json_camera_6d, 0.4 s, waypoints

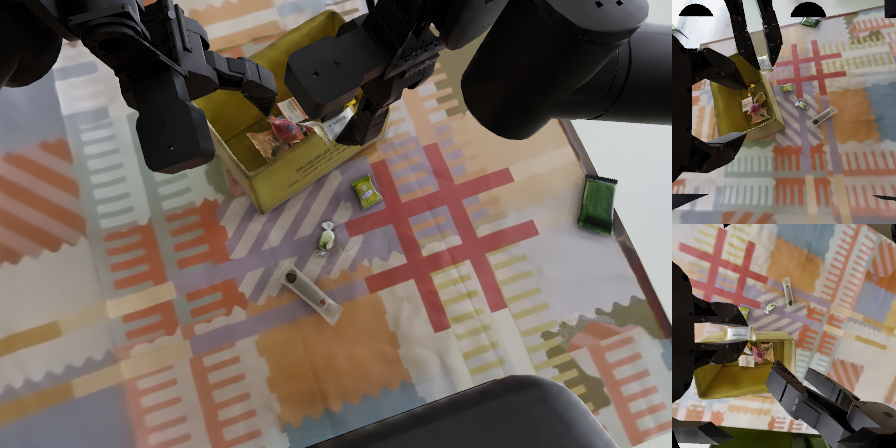R 5 -119 652, -28 28 92, -57 -82 7, 25. L -118 -124 636, 23 12 97, -94 28 19, 76. Camera 793, 0 -28 -96
{"right": {"position": [0.005, -0.119, 0.652], "rotation": [-0.774, 0.503, -0.385, -0.568, -0.820, 0.073], "gripper": 0.025}, "left": {"position": [-0.118, -0.124, 0.636], "rotation": [0.245, 0.954, -0.174, -0.941, 0.277, 0.193], "gripper": 0.076}}

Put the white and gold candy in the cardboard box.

{"right": {"position": [-0.022, -0.197, 0.681], "rotation": [-0.784, 0.472, -0.403, -0.523, -0.852, 0.019], "gripper": 0.023}, "left": {"position": [-0.070, -0.038, 0.649], "rotation": [0.032, 0.987, -0.159, -0.991, 0.052, 0.123], "gripper": 0.067}}
